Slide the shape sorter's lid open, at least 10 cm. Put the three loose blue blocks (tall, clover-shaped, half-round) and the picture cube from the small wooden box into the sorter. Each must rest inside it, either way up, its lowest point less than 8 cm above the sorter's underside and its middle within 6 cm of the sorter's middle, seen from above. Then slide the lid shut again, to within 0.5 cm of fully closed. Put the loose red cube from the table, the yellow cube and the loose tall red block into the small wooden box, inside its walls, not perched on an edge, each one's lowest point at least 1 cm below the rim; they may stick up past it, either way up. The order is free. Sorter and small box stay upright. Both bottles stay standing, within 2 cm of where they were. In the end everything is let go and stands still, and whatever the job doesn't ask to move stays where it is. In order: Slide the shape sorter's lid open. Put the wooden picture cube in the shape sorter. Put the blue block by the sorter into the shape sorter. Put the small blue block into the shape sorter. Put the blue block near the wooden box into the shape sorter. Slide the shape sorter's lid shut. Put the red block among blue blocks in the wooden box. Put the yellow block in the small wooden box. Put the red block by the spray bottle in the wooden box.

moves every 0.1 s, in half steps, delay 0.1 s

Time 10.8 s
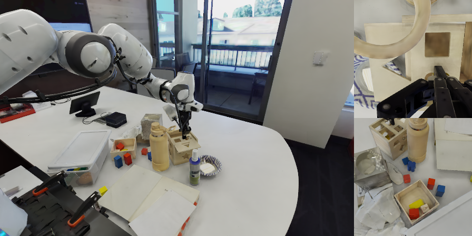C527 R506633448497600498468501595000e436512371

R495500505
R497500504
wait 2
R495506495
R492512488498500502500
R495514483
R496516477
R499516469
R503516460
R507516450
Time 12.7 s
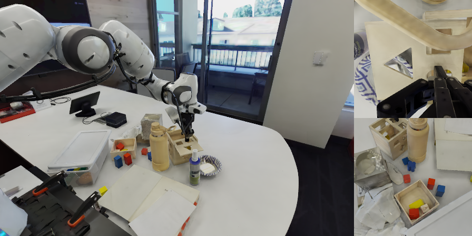C527 R510633441498600497470502596000e438510368

R496516455499494504500
R498514455502494502500
R498514455502494502500
R500512455502494502500
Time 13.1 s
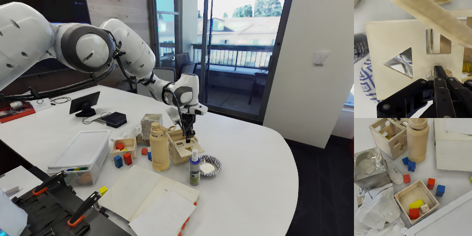C527 R511633439498600497470502596000e438508367

R497512459500494502500
R494512466500494502500
R491512472499494504500
R490512474501494504500
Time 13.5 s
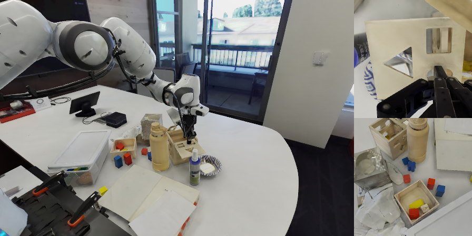C527 R512633436498600497471502596000e439507366

R490512474499494504500
R490512474499494504500
R490512474499494504500
R490512474499494504500
R490512474499494504500
R490512474499494504500
R490512474499494504500
R490512474499494504500
R490512474499494504500
R490512474499494504500
R491512470499494504500
R492512464499494504500
R493512460499494504500
R493512458501494504500
R492512464501494504500
R489512468502494502500
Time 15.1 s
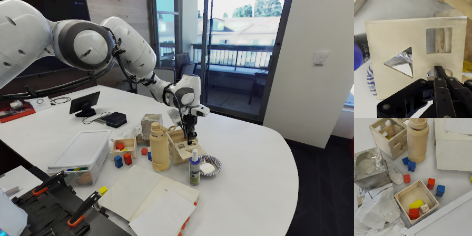C527 R513633435498600497471502596000e439507366

R488512474502494502500
R486512475501494504500
R486512475499494504500
R486512475499494504500
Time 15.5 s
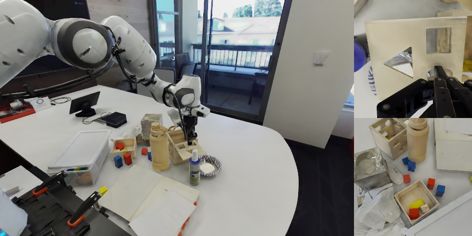C527 R513633434498600497471502596000e439506366

R486512475499494504500
R486512475499494504500
R486512475499494504500
R486512475499494504500
R486512475499494504500
R486512475499494504500
R486512475499494504500
R486490485502492502540
R489468494504492499540
R489448494504494499540
R485430491502494500531
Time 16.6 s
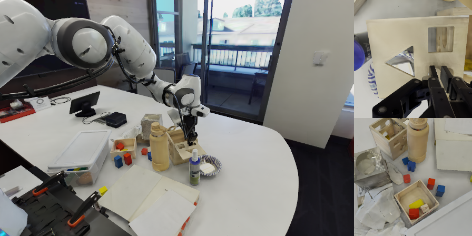C527 R513632434499600498471501596018e439506365

R484418489502494502521
R480412486500494502512
R476386484499494504500
R473362481497494506500
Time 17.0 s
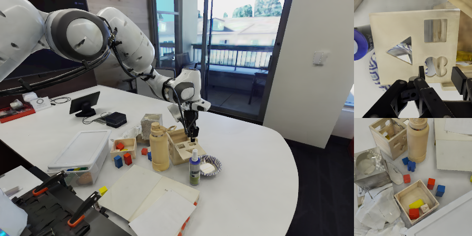C527 R515624436501600500471500596044e437501364

R467344482497496508500
R460338483497498508500
R439362491497500508500
R421388498496502509500
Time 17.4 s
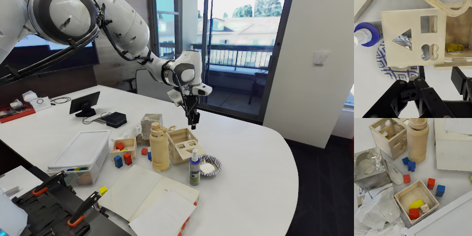C527 R515605437501600500471500596044e434492362

R399432507494504509500
R388462513495504507500
R399482509495504507500
R401492509495506507500
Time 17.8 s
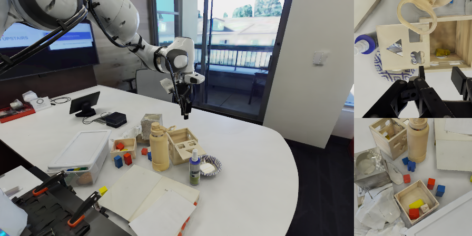C527 R505596441500600499473500596044e429485361

R403496509497506506500
R400498513497506506500
R397500518497508504500
R397500522497508504500
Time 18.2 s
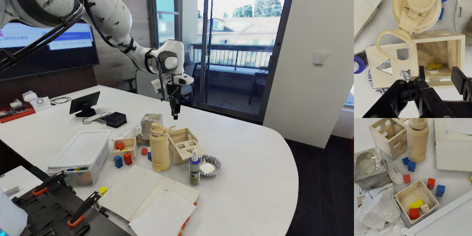C527 R493599446497600497476502597044e425484364

R397500522499508504500
R397500520499508504500
R398500516499508504500
R402498513499508504500
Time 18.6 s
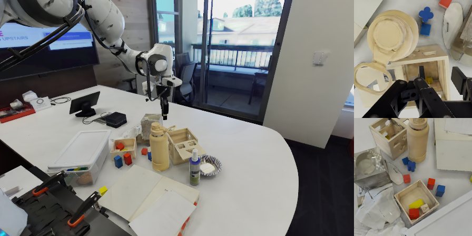C527 R479603453496600496480503598044e421483367

R401498509499508504500
R397498506499508504500
R396498502497508504500
R393498497497508504500
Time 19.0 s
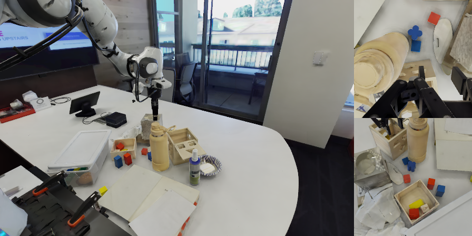C527 R466607457494600496484503599044e417483369

R392498491499508504500
R393498487499508504500
R391498483499508504500
R392496479500508502500
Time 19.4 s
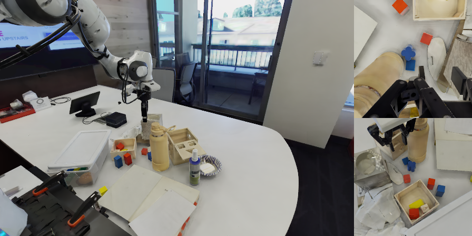C527 R451610460493600495489504599044e412482371

R390496479500508502500
R390496477497508504500
R390496477497508504500
R392496477499508504500
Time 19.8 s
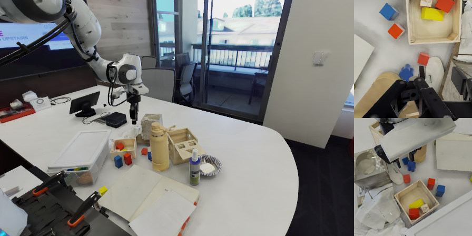C527 R437614460492600495493505600044e408481372

R394502477499508504500
R397506476499506504500
R407508475500506502500
R417522477
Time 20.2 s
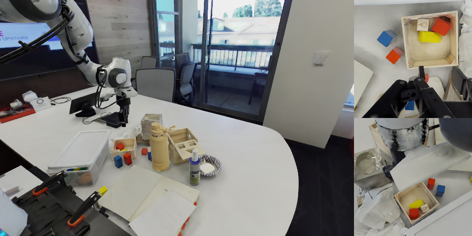C527 R422618461490599495497505600044e403480373

R427538477500504502500
R447532480
R462548483499504504500
R472560487
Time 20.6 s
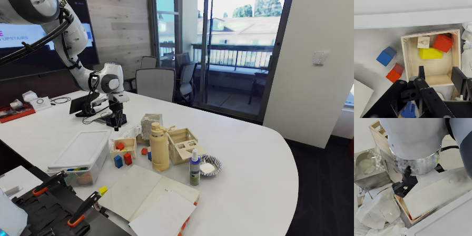C527 R413624459490599495499505600044e401482375

R478564488
R479564490
R483554495
R486540500
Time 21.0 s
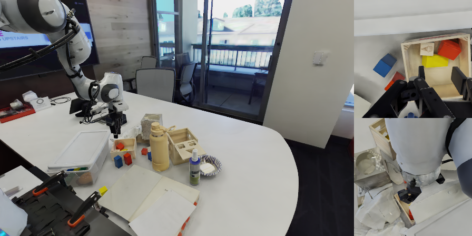C527 R411635458490599495501506600044e401487379

R489528504
R491520505
R491512505
R491510503
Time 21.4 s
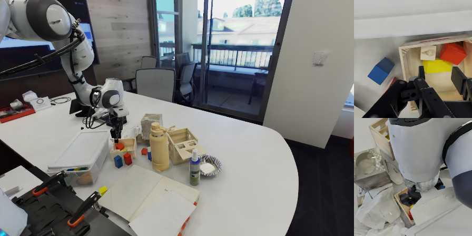C527 R411641458489599495501505600044e402491382

R490508500
R490508500
R490508500
R492502501
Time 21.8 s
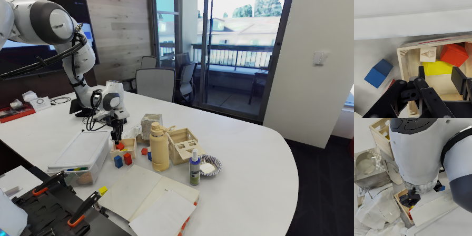C527 R411644458489599495501505600044e402494383

R492498501
R492492501
R492490501
R492488499
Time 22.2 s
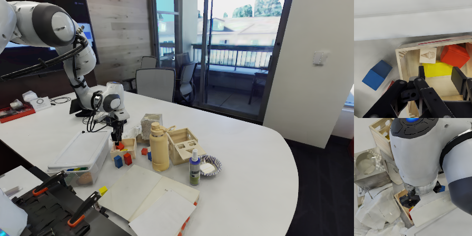C527 R411646458489599495501505600044e402495383

R492488499
R492488499
R492488497
R494490497
R497490495
R497492493
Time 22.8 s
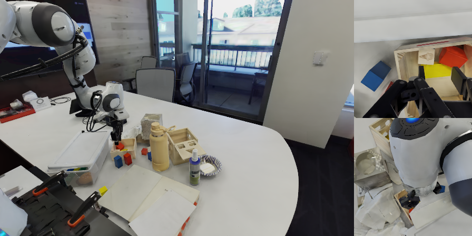C527 R410645459489599495501505600044e402495383

R497494491
R498496489
R497498491
R499498494
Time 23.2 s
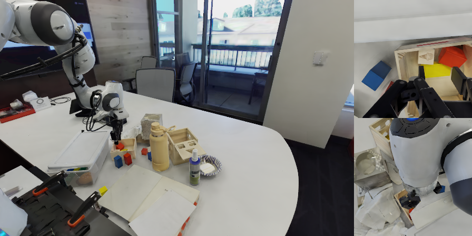C527 R410644458489599495501505600044e402494383

hold
hold
hold
hold
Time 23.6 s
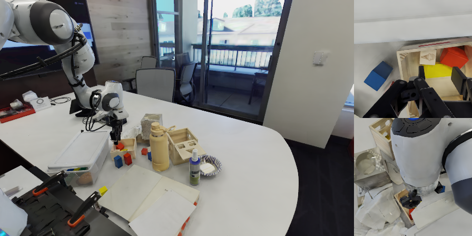C527 R409644458489599495501505600044e402494383

R500520498
R501536496498502500500
R501548496
R500556498
R503554505
R506546513
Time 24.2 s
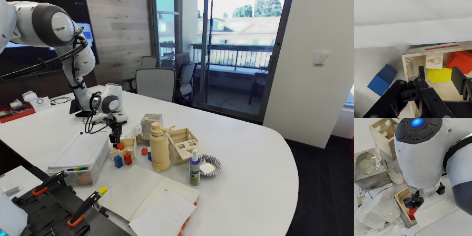C527 R409647455488599493501507600044e402495384

R505540515
R505536515
R504534513
R502534513
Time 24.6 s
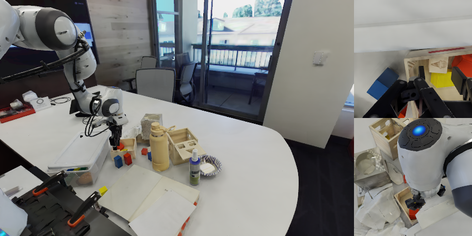C527 R408651454488599492501508600044e402497385

R500536510
R500532512
R500526514
R502522514
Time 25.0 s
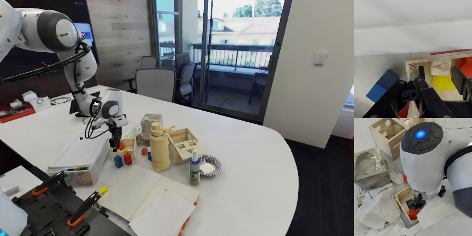C527 R408653453488599492501508600044e403499385

R502520514
R502520514
R502520514
R502518514
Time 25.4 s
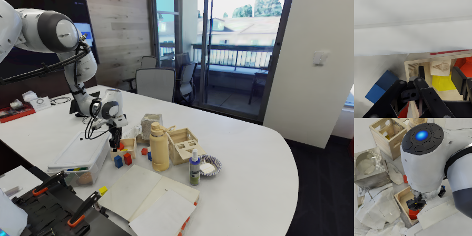C527 R408654453488599493501507600044e403499385

R502514513
R502508511
R505502507
R506498503
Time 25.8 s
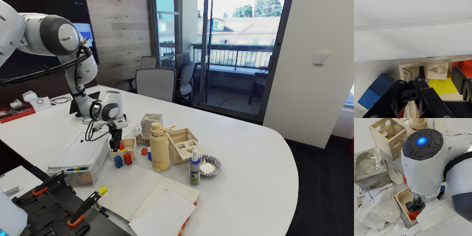C527 R407656455489599494501506600044e402501386

R504496499
R501496496
R499498496
R499498496
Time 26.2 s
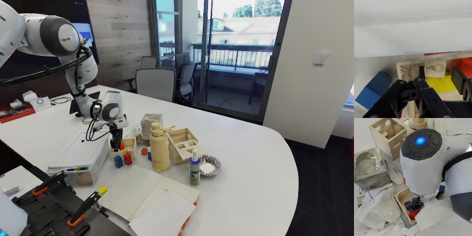C527 R408656455489599495501506600044e402501387

R499498496
R499498496
R499498496
R499498496
R499498496
R500502498
R500506498
R501512496
R499518496
R499522496
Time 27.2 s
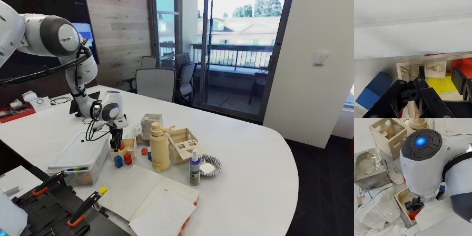C527 R408656455489599494502506600044e402502387

R498522498
R500516502
R501512506
R503508509
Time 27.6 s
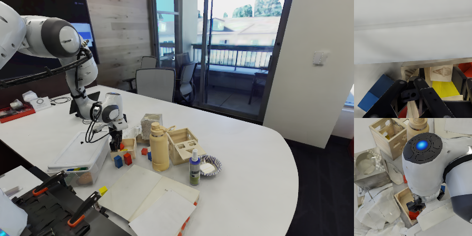C527 R408658453489599493502507600044e402503387

R502506511
R502506511
R502506511
R503506509
R503506509
R501506506
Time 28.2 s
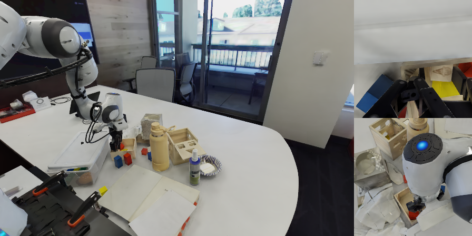C527 R408659454489599494502507600044e402503387

R501504504
R501502504
hold
hold
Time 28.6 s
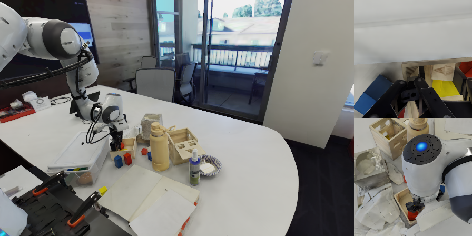C527 R408659455489599494502506600044e402504387

hold
hold
hold
R498500498500500500460
R498500498500500500460
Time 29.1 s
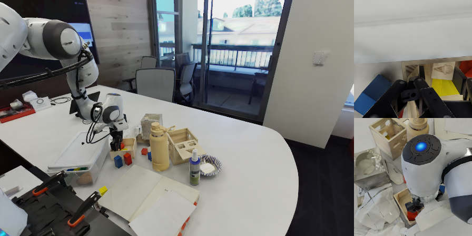C527 R408659455489599494502506600042e402504388

R498500498500500500460
R500500498500500502470
R501500496500500502471
R501500496500500502471
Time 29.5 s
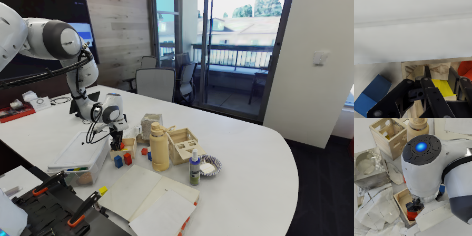C527 R408659455489599494502506600030e402504387

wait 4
R503460494
R505420493498502502490
R517390493498504502490
R528368491498506502490
R545370488498508502490
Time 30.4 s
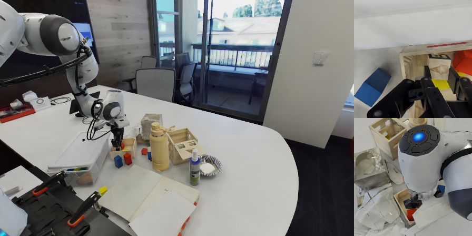C527 R411653457489599495503505600029e403500386

R558384484497508504490
R569408480497508504490
R575426481497508504490
R572440484498508502490
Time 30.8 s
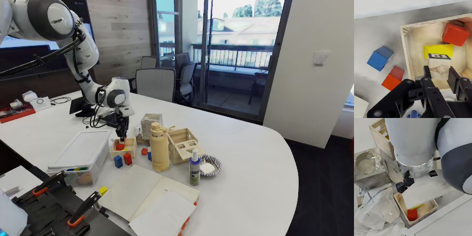C527 R421638457489599497509504600029e406490380

R571446488498508502490
R572444492498508502490
R571444498497508504490
R575444499497510504490
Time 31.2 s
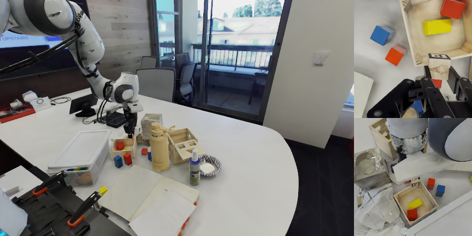C527 R433632456489599498514504599029e410488376

R579442500499510504490
R575446501499510504490
R575446499499510504490
R577446499499510504490
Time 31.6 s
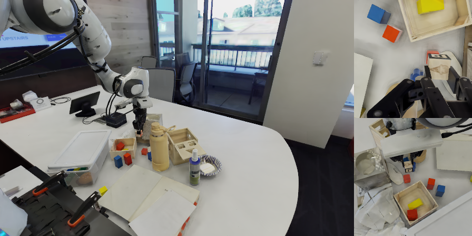C527 R446626456488599499521504598029e414487374

R573446501500510502490
R575446499500510502490
R577448499497510504490
R575450499497508504490
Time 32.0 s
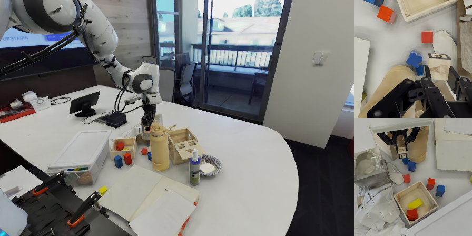C527 R459620456488599500527503596029e417487372

R579452500499508504490
R581456502499510504490
R579460502499510504490
R581464504499510504490
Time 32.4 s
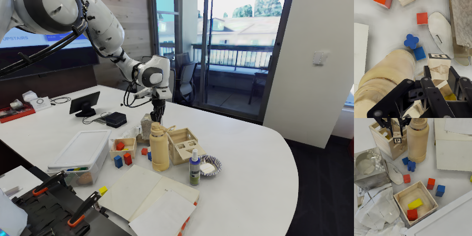C527 R472614455487599501533503594029e421487370

R582464504500508502490
R580468506500508502490
R584476507500508502490
R588486507499508504490
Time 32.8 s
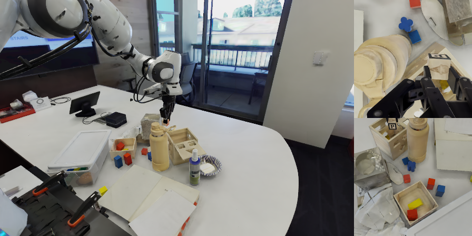C527 R485609454487599502539503592029e425490369

R563494509
R553518509499504504490
R543540512500504502490
R530564511
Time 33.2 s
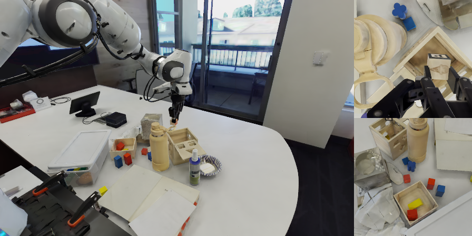C527 R495609453487599503543503590029e429496369

R520578512500504502490
R514574513
R513566517
R511552516502502498490
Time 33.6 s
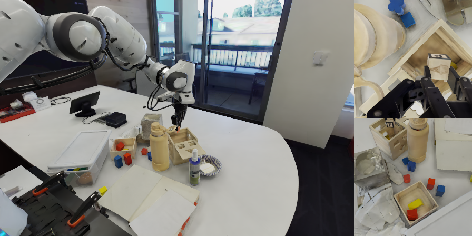C527 R497620452485599502544505589029e432504371

R511538518
R509528516
R509522516
R509516516
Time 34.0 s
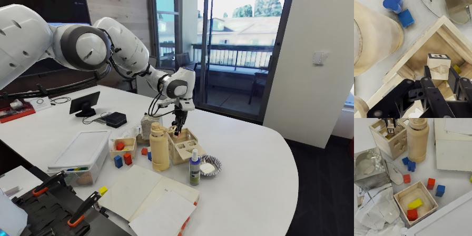C527 R497628452485599502545505589029e433509372

R508514514
R508514514
R508514514
R508512514
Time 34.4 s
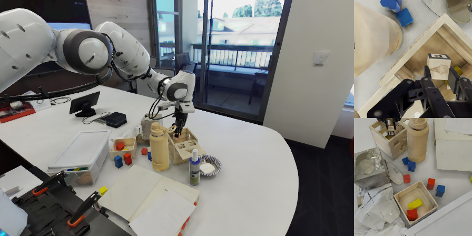C527 R497631452485599502545505589029e434512373

R508506514
R508502514
R508496514
R506494513
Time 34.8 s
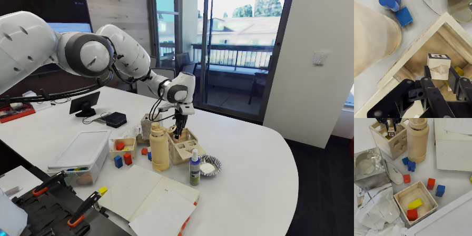C527 R498633453485599502545505589029e434513373

R506494513
R506494513
R504496511
R503498507
